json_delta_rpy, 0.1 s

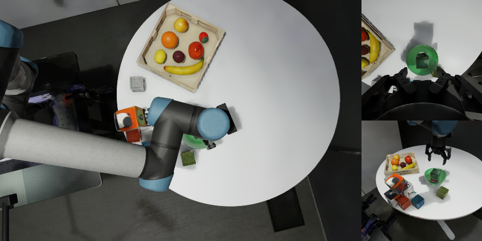R 644 -183 185, -1 0 -100, 16 -99 0, 85. Camera 562 -201 990, 2 8 -100, 97 -22 0

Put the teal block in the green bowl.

{"arm": {"position": {"x": 0.2, "y": 0.1, "z": 2.2}}}
